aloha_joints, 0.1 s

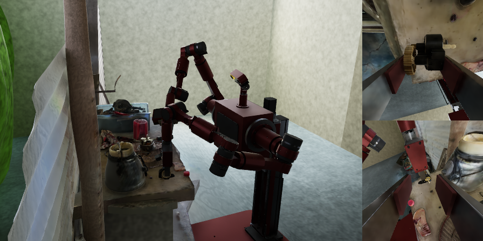R joints 59 97 -45 -103 -55 12 -138, 482 38 215, 38 79 -47, 83 -52 -19, 36. L joints -22 78 -2 -75 -113 97 -48, 537 185 85, -3 -11 -99, -30 -95 11, 49. Torso joints 473. Base. Head -12 35. Camera 1010 1529 848, -35 -87 -34, -93 38 0
[-0.376, 1.361, -0.035, -1.310, -1.973, 1.685, -0.845, 0.54, 1.037, 1.698, -0.778, -1.803, -0.953, 0.206, -2.411, 0.39, 0.473, 0.000, 0.000, 0.000, -0.209, 0.610]

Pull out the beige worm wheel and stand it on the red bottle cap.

[-0.334, 1.268, -0.121, -1.331, -2.043, 1.634, -0.823, 0.28, 1.037, 1.703, -0.778, -1.798, -0.953, 0.206, -2.411, 0.37, 0.473, 0.000, 0.000, 0.000, -0.208, 0.609]
